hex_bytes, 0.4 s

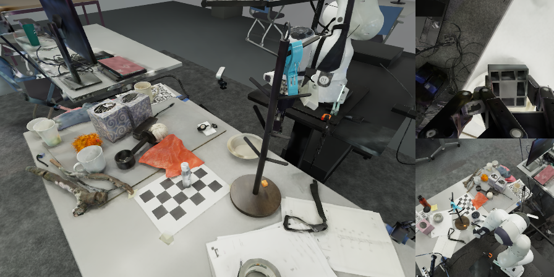R 249 523 685, -2 100 1, -34 0 -94, 44. Camera 657, 0 64 77, 100 0 0

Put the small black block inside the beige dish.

52F7B59F680A8017F1F18
